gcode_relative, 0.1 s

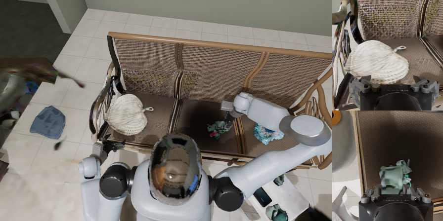R 434 -305 180, 1 6 -100, 100 -10 0, 46. L 303 333 153, 79 -20 -57, -23 -97 2, 102. Camera -124 23 1285, 49 3 -87, 10 -99 2

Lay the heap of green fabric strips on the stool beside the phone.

T1 G91 G1 X-17.3 Y-19.1 Z8.8 A0.2 B0.0 C-3.2 S27.2
